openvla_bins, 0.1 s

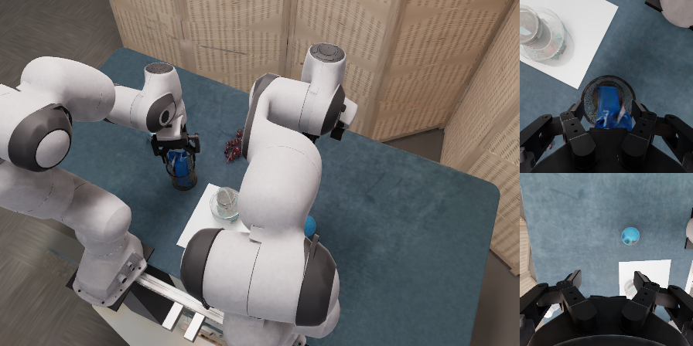R 129 -69 1136, -1 51 86, -43 78 -47, 76. L -244 -40 1334, 2 68 74, -100 7 -4, 68. Camera 1249, 0 -51 -86

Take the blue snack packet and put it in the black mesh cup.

128 128 128 128 128 128 229 128 123 123 128 128 128 223
